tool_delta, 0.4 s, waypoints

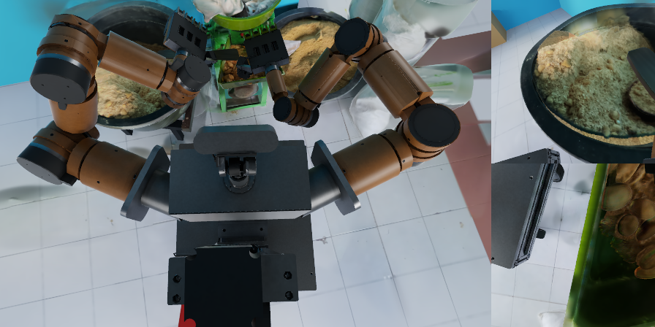R 16 978 643, -8 100 2, -38 -2 -92, 27, tips -94 -80 143, -89 -105 146, -65 -121 143, -37 -90 42, -19 -109 35. L -230 927 646, -47 88 -4, -41 -18 90, 25, tips -94 78 145, -101 119 144, -61 115 141, -37 91 42, -18 109 36. Camera 1591, -1 97 25, 100 1 0

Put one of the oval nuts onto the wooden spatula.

R499500503500500500499i500501499r500500500l500500500 L500500500500500500498t500500500i500501501m500500500r500500500l500500500
